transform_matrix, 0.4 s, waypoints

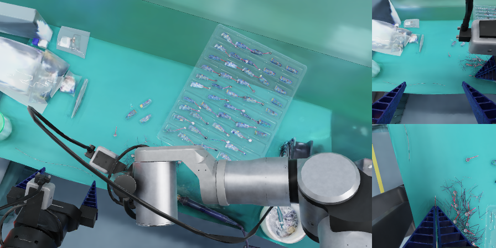R 271 102 12, 11 29 -95, 94 -34 0, 5. L 244 228 89, 80 -10 -59, -14 -99 -2, 103. Camera 197 -15 1016, 19 2 -98, 12 -99 0
right matrix: 0.321 0.940 0.111 0.271 0.893 -0.340 0.294 0.102 0.314 0.004 -0.949 0.012; gripper: 0.005
left matrix: 0.579 -0.138 0.803 0.244 -0.099 -0.990 -0.099 0.228 0.809 -0.023 -0.588 0.089; gripper: 0.103

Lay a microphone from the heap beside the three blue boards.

right matrix: 0.324 0.939 0.111 0.270 0.892 -0.343 0.293 0.103 0.314 0.004 -0.949 0.021; gripper: 0.000
